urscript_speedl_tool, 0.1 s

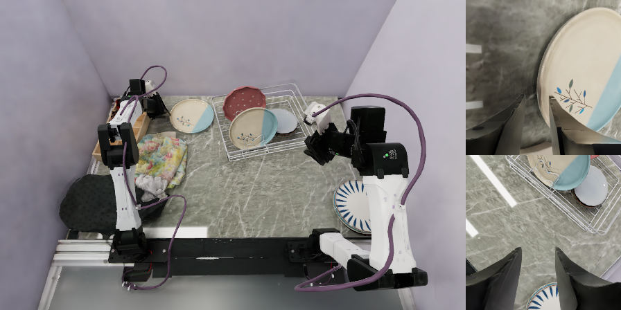R 232 610 407, -53 60 60, 60 -24 76, 40. L -293 914 774, 31 74 60, 88 -46 11, 28. Camera 955, 2 85 52, 100 -2 0

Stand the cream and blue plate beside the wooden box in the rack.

speedl(in_tool([0.000, 0.000, 0.000, 0.00, 0.00, 0.00]), a=5) # right
rq_move(136) # right
speedl(in_tool([-0.018, 0.007, 0.035, 0.00, 0.00, 0.00]), a=5) # left
rq_move(172) # left
